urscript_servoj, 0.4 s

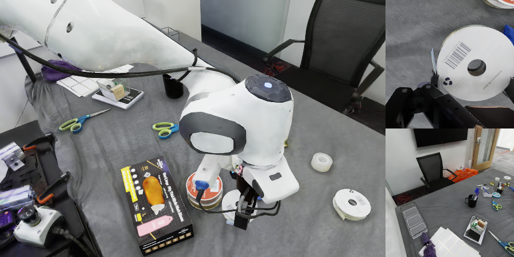R joints -41 54 -5 -76 5 130 11, 526 -520 75, 0 0 -100, 86 50 0, 79. Camera 264 -724 629, 40 63 -67, 82 -57 -6
servoj([-0.7172, 0.9345, -0.0838, -1.3274, 0.0850, 2.2674, 0.1959])
rq_move(28)

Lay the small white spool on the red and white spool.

servoj([-0.6425, 0.7691, -0.0884, -1.6238, 0.0853, 2.3949, 0.2498])
rq_move(54)
